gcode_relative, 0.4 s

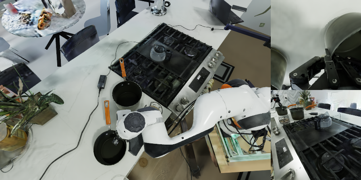R 802 89 113, 25 -10 -96, 60 79 7, 5. Camera 724 268 893, -2 -51 -86, -100 5 0

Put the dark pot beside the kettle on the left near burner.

G91 G1 X-0.3 Y-0.1 Z-0.1 A0.0 B0.0 C0.0 S0.0
